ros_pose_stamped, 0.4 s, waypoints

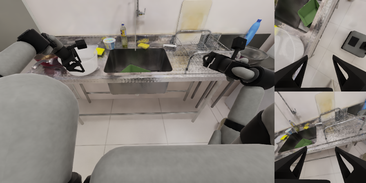R 558 -319 499, 95 0 -30, -9 -95 -29, 83. L 583 358 460, 36 -30 -89, -87 -46 -20, 74. Base. Camera 63 56 795, 69 0 -72, -1 -100 -1
right_pose: {position: {x: 0.5580, y: -0.3187, z: 0.4987}, orientation: {x: -0.796, y: 0.124, z: -0.586, w: 0.090}}
right_gripper: {position: 0.0826}
left_pose: {position: {x: 0.5832, y: 0.3583, z: 0.4604}, orientation: {x: 0.821, y: -0.519, z: 0.237, w: 0.030}}
left_gripper: {position: 0.0735}
base: {forward: 0.0000, left: 0.0000, turn_left: 0.000}

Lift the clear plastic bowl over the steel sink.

right_pose: {position: {x: 0.5580, y: -0.3187, z: 0.4987}, orientation: {x: -0.797, y: 0.123, z: -0.585, w: 0.090}}
right_gripper: {position: 0.0825}
left_pose: {position: {x: 0.5832, y: 0.3583, z: 0.4604}, orientation: {x: 0.820, y: -0.520, z: 0.237, w: 0.030}}
left_gripper: {position: 0.0734}
base: {forward: 0.0186, left: 0.0074, turn_left: 0.001}
